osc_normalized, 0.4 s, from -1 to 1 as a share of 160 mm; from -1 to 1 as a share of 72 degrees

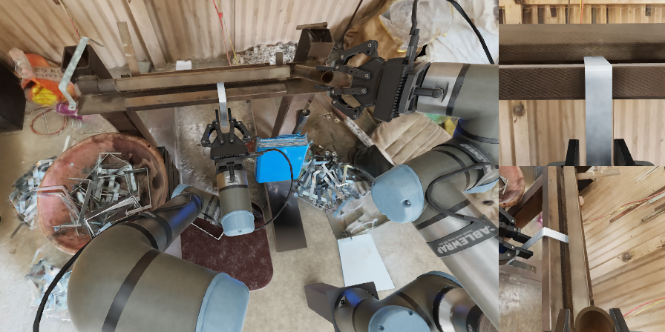R 531 -196 891, 60 64 -49, 69 -9 72, 32. L 598 2 688, 100 -1 3, -1 -100 0, 29. Camera 228 23 1286, 33 -11 -94, -16 -99 6

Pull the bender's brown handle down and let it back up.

[-0.025, 0.002, -0.025, 0.002, -0.021, -0.003, 0.28, -0.002, -0.003, 0.001, -0.003, 0.011, 0.000, 0.33]
